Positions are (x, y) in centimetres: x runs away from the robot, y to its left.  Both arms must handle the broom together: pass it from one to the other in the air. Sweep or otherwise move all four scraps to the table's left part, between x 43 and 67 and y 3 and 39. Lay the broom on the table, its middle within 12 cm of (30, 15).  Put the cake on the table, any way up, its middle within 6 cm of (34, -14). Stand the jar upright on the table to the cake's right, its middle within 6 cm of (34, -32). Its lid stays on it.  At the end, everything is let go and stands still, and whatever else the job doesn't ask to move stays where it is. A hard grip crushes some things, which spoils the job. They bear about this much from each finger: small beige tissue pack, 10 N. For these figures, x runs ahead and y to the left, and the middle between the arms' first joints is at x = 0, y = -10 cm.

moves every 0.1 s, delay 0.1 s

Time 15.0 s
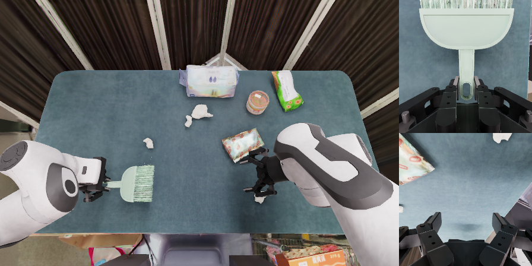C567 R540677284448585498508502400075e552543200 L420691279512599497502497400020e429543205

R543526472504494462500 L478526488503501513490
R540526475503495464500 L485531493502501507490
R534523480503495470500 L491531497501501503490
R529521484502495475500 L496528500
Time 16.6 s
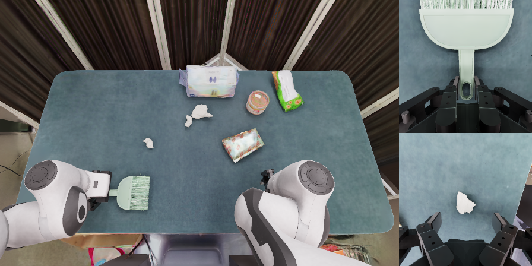C567 R558689272501600500515500401075e543544192 L413704276500600500501500400020e425546220

R499500502
R499500502
R499500502
R499501502
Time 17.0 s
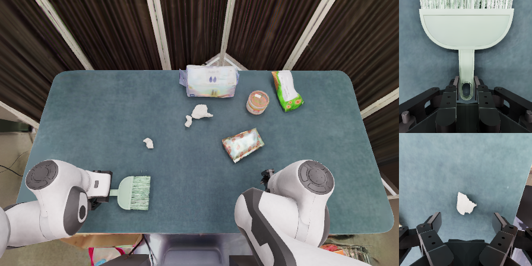C567 R558689272501600500515500401075e543544192 L414705276500600500501500400020e425546220

hold
hold
R499502500
R499502499
R499508500 L500499500500500500540
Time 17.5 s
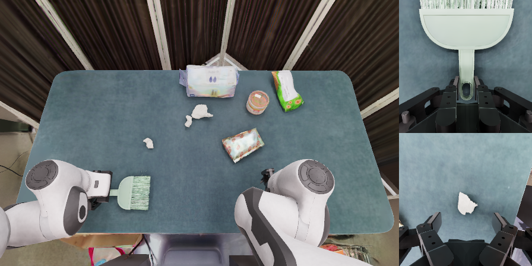C567 R558688273501600500515500401075e544544193 L414705276500600500501500400020e425546220

R499514500 L500499500500500500540
R500526501 L500499500500500500540
R500537501 L500499500500500500540
R499540499 L500492499500500500540
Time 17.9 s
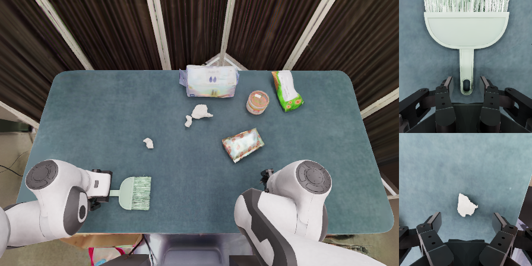C567 R558693273502600501515500401075e546544200 L414705276500600500501500400053e425546220

R498540498 L500486499500500500531
R497532498 L499466499500500500519
R497523500 L498446498500500500507
R498513502 L483430498
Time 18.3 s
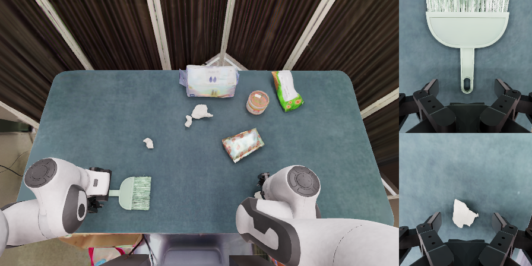C567 R558703272501600499515499401075e553545214 L413701277500600498503498400084e427545214

R499505503 L469421498
R500500503 L449428496503502500500
R500498503 L434439493503501499500
R500498502 L430453492
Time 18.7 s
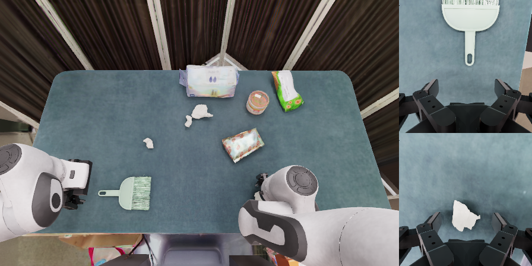C567 R558705273500600499515499401075e556546218 L400681278499600500503500400085e432543197

R501498501 L432463492
L445472495499503499500
L456477498499504499500
L471485499499504499500
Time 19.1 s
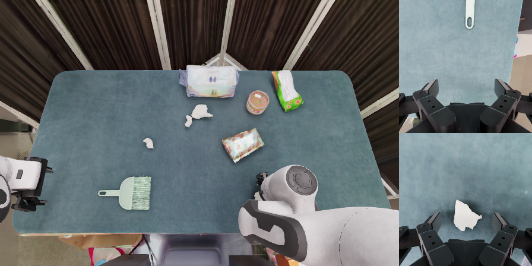C567 R558705273500600499515499401075e556546218 L380670277498600501505501400085e432543191

L482491500498504498500
R501499499 L492497499498504498500
R501499498 L497501499498504498500
R501499498 L499503499498504498500
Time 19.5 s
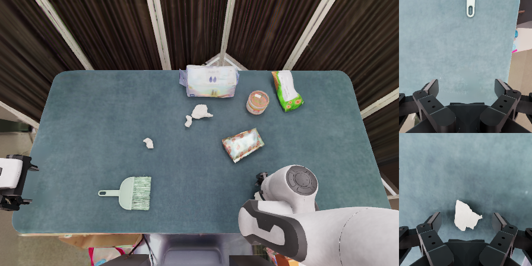C567 R558705273500600499515499401075e556546218 L375667278498600502504502400085e432543191

R501499498 L500503498498503498500
R501499498 L500502498498503498500
R501499498 L500501498499503498500
R501499498 L500501499499503499500
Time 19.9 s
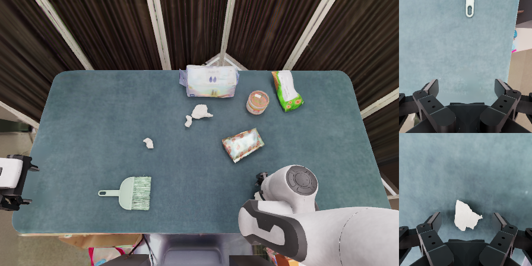C567 R558705273500600499515499401075e556546218 L375668277499600500503500400085e431543192

R501499499
hold
hold
hold
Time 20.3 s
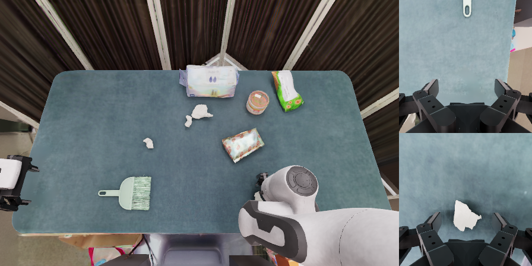C567 R558705273500600500515500401075e556546218 L375668277499600500501500400085e431543192

hold
hold
hold
R499500500500500500460
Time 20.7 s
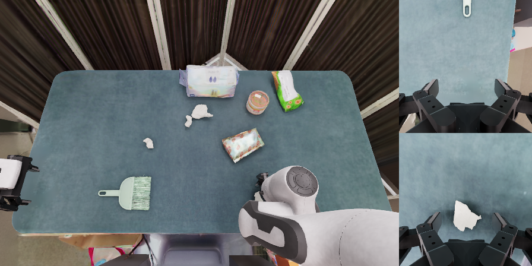C567 R558704273500600500515500401075e556546217 L375668277499600500501500400085e431543192

R499500500500500500460
R500500500500500500460
R500500500500500500460
R500499500500500500460
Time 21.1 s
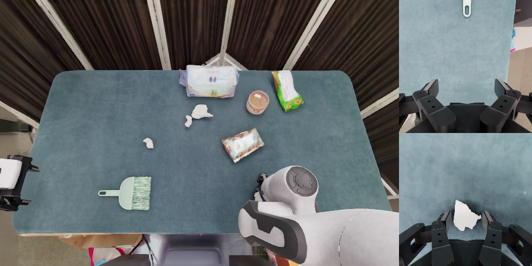C567 R558704273500600500515500401035e556546217 L375668277499600500501500400085e431543192

R500499500500500500466
R500499500500500500471
R500499499500501500471
R500492499500501500471
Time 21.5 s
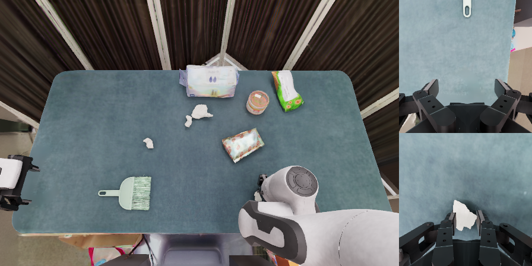C567 R558704273501600500515500401029e555545216 L375668277499600500501500400085e431543192

R500485499
R497465500
R495448501
R476445508500497499490
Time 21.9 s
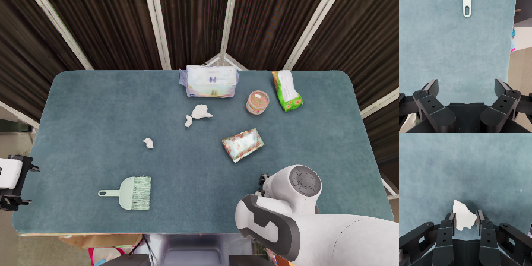C567 R558699272500600499512499401029e550545209 L375668277499600500501500400085e431543192

R459448516502497499490
R436465524
R418482528
R407495530498500503490
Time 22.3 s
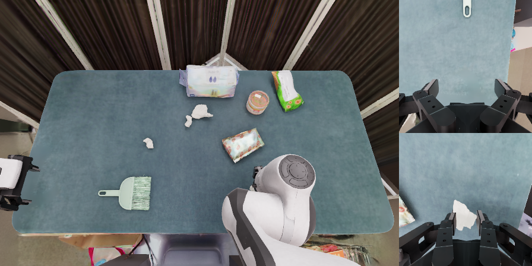C567 R545686278504600503515503401029e541544194 L375668277499600500501500400085e431543192

R402503532496500504490
R401507534495500505490
R401509536494500505490
R401510538494501506490
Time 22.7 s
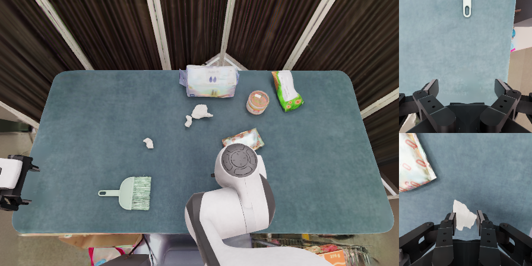C567 R517684286506600506516505401029e541545201 L375668277499600500501500400085e431543192

R402510540493501506490
R403510541493502506490
R403511541493502506490
R403512540493502504490
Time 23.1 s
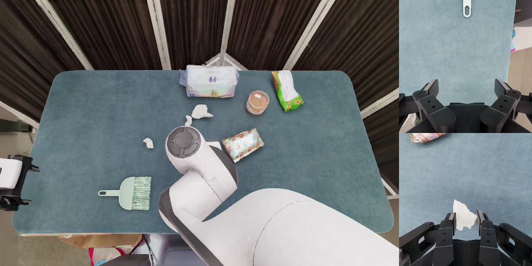C567 R489683296503600505516505401029e544548221 L375668277500600500501500400085e431543192

R405513540494501503490
R407514541494501501490
R409515543495501500490
R414520544496501499490
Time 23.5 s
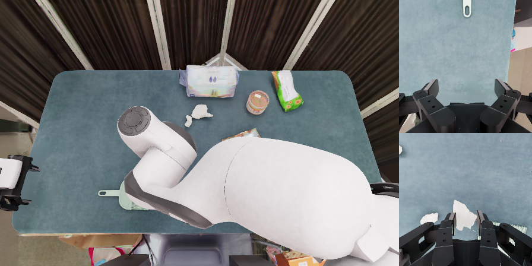C567 R460682304499600503516503401029e540558240 L375668277500600500501500400085e431543192

R418525545497501498490
R436542540497502498490
R453558535498502497490
R476564528498502497490
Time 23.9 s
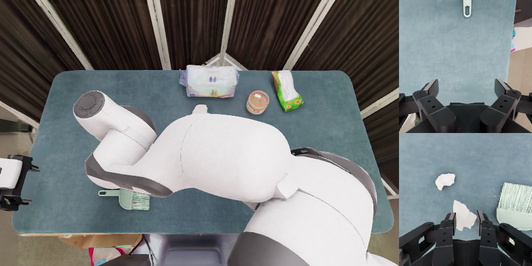C567 R437686312497600501516502401029e530571252 L375668277500600500501500400085e431543192

R492564523498502497490
R501552519499501497490
R503540518
R503526516
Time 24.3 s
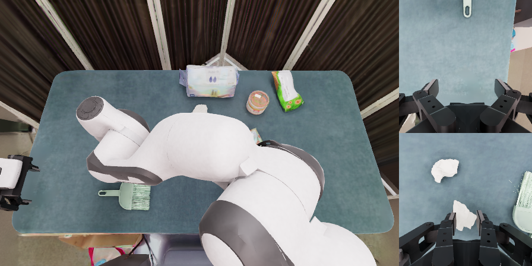C567 R435699314499600498515498401029e525580258 L375668277500600500501500400085e431543192

R502518514
R502514513
R502514513
R504515513
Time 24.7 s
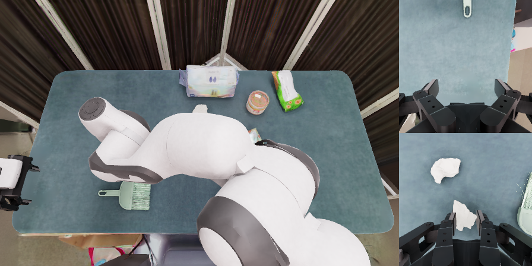C567 R434700315499600499516499401029e524583259 L375668277500600500501500400085e431543192

R503515511
R501512507
R499508504
R498502501
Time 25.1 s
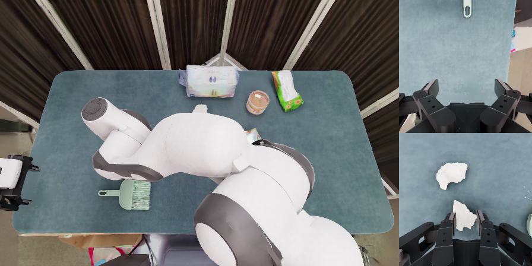C567 R435704318500600500515499401029e523584260 L375668277500600500501500400085e431543192

hold
hold
hold
R502499499
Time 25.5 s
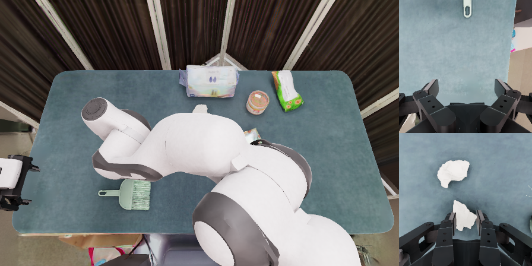C567 R435704318500600500515500401029e523585261 L375668277500600500501500400085e431543192

R502499499
R502499499
R502499499
R502499499
R502499499
R502499499
R502499499500500500516 L500500500500500500482
R502499499500500500516 L500500500500500500482
R502499499500500500516 L500500500500500500482
R502499499500500500511
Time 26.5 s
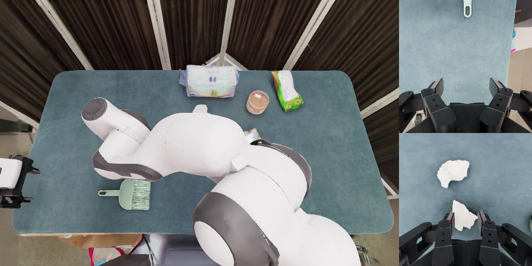C567 R435704318500600500515500401045e523585261 L375668277500600500501500400067e431543192

R502491499
R502483499
R504463499
R506445498499499500500
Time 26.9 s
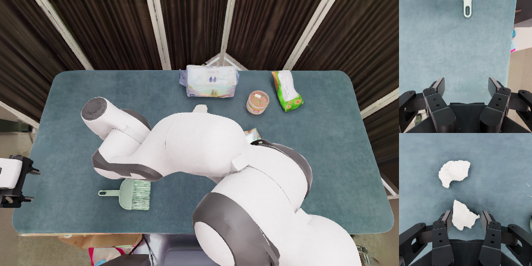C567 R435702319500600501515501401045e524583260 L375668277500600500501500400066e431543192

R526443499499497499500 L507501504500498500500
R544448498498495500500 L513502508500496500500
R570467500497493500500 L531506520500491500500
R589484500496492500500 L547510530500487500500
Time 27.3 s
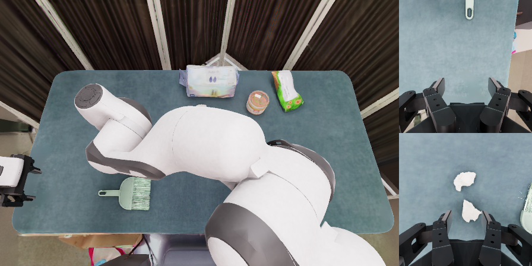C567 R443687322501600503517503402045e530575256 L378668279500600500505500400066e431543193

R598495501496492501500 L564514541500483500500
R598500501497492502500 L573518546499480500500
R595500500498492502500 L576522549499478500500
R591498499498492502500 L575526552498478499500
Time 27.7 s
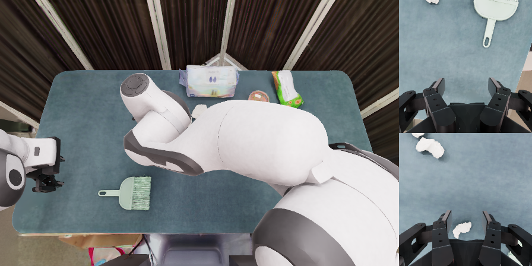C567 R474688326503600501524500403045e543565251 L400669291499600502525502403066e433543196

R589496500498492503500 L573527555498477499500
R587495501499492503500 L572527558498477498500
R587494503499492503500 L573527561498477498500
R587495504500492503500 L574528562497477497500
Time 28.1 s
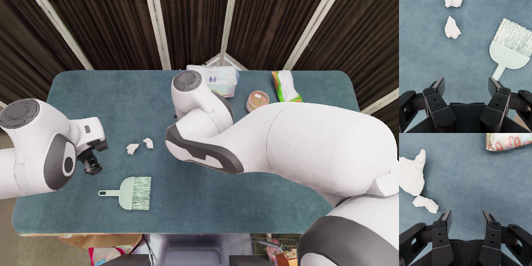C567 R503688329502600500530499405045e554560246 L423673304498600503548503412066e433544206

R587496505500493502500 L574528562497478498500
R587497507500493502500 L573529563497478499500
R587497508500493502500 L573530563497478499500
R586497509500492503500 L574530563497478499500
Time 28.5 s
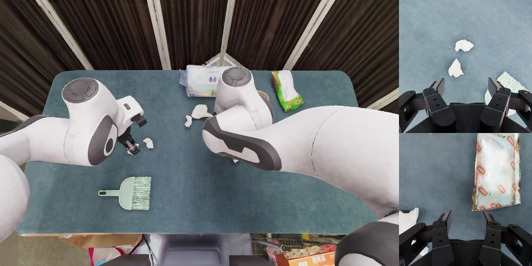C567 R532688332503600499536498407045e562557242 L447677318500600502568502427066e432547222

R581497509500492503500 L575530562497478499500
R576498509501493503500 L574530562497478500500
R562498509501494503500 L570530560497479501500
R550497509501495503500 L565530558497480501500
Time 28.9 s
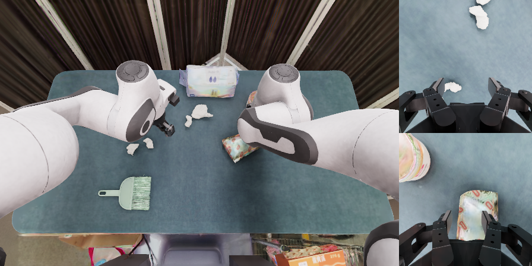C567 R560689333503600499542498409045e569557240 L472681333501600502584500445066e435554239

R531496509501495504500 L552528552497483502500
R518496509501496504500 L542527546498486502500
R505497508500497504500 L526523537498490503500
R498498507500498504500 L515520529498493503500
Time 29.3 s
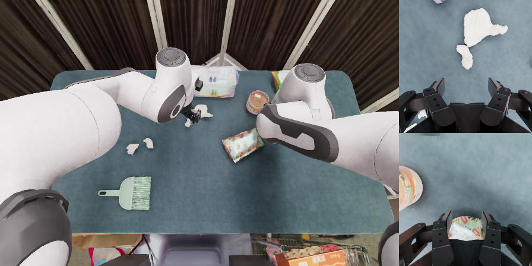C567 R570688334504600500544498410045e572557239 L489685344502600501592498460066e441563250

R495499506500498504500 L504517521499496503500
R494500505500498504500 L497514515499498503500
R494500505500498504500 L494513511499499503500
R494500505500498504500 L493512508499500503500
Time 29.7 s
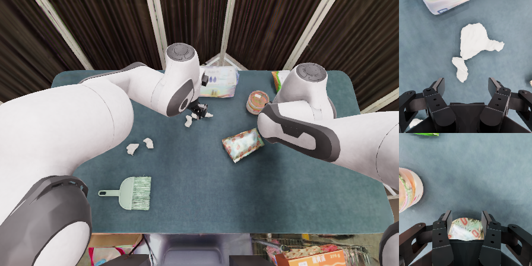C567 R570688334503600500544499410045e572557239 L492686347503600501593498463066e443567254

R495500505500499503500 L494513507499500503500
R497500505 L495513507499500503500
R498501504 L496512506
R498502502 L498510506
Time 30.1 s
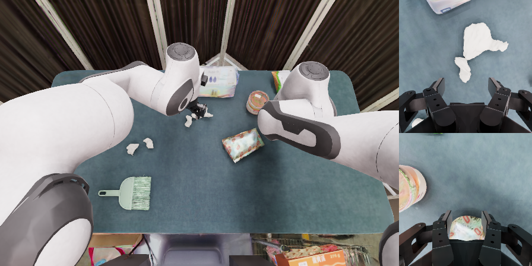C567 R569688336500600500545500411045e572557239 L491688348500600500593500463066e443568255

R499502500 L499506504
L500501502
L500498500
R502499499 L500496499
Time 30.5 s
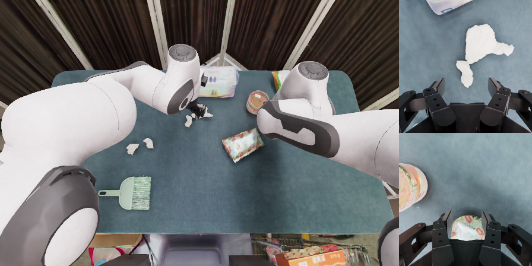C567 R568688336500600500545500411045e572558240 L491690349500600500593500463066e443570257

R502499499 L499496498
L499497497
L499497497
L499497497
